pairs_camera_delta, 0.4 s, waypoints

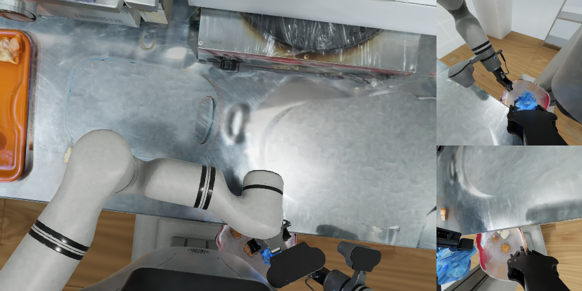R 181 276 883, -50 -17 85, 81 25 53, 4. L 114 219 768, 17 44 88, -92 40 -3, 37. Camera 808, 4 2 -100

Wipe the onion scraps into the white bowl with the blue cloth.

R: position x=+0 y=+0 z=+0 grip=-4 | L: position x=-25 y=-56 z=-22 rotation rx=+5.4 ry=-2.5 rz=-2.9 grip=-37
